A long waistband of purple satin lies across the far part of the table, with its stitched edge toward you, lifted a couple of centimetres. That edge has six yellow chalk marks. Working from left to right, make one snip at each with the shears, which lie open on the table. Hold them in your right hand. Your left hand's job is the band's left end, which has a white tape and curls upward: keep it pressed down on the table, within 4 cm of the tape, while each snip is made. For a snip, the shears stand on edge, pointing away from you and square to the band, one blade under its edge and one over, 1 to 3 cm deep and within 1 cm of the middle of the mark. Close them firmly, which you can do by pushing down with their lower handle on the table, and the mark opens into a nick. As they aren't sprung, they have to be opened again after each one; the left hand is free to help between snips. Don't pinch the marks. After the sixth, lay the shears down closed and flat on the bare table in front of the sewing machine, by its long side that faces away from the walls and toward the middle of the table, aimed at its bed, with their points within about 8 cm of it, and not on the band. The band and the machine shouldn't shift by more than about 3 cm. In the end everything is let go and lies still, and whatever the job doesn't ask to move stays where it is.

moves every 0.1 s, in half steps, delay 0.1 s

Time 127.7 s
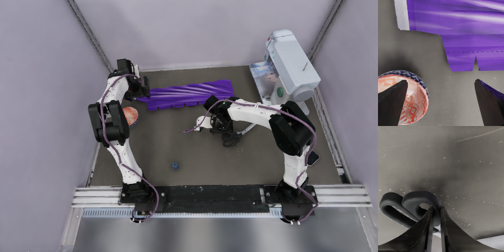C560 R523722362490599509504491600011 L418707409498588548600498508091

R503486512455528482491 L500442515518502505500
R507486508457526481491 L496456514514500504500
R506486507457524481491 L495478512509500502500
R508484500459522483491 L496496509
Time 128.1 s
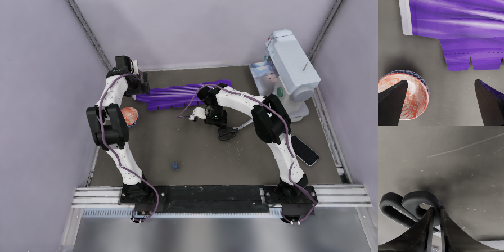C560 R520723370498600494514506599011 L419700410497584555600500506091

R512480497460522485491 L499506504
R485494536488516501491 L499506502
R455506576516512518491 L499508502
R458502562520508519491 L499506502
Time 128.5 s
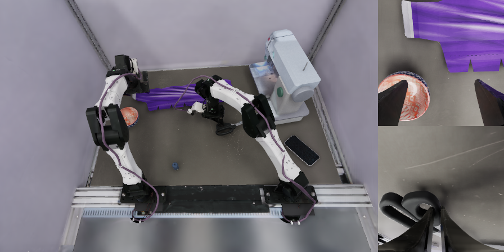C560 R518726377501599484520515597011 L419699411497583556600500506091

R468492539515506516491 L498508501
R480484518507506510491 L498510501
R487480506504506507491 L498510501
R489480505502504508491 L500510500
